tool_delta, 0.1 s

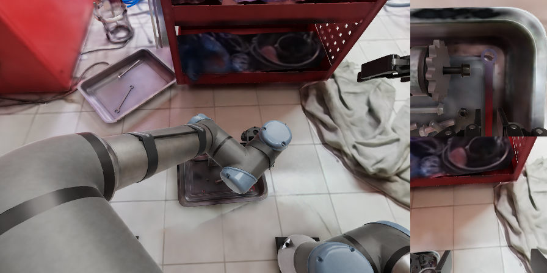R 369 333 299, 2 88 48, 100 -1 -2, 87. L 163 742 214, -1 100 0, 100 1 8, 21. Camera 768, -1 90 44, 100 1 0

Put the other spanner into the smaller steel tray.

L505492435500500500499
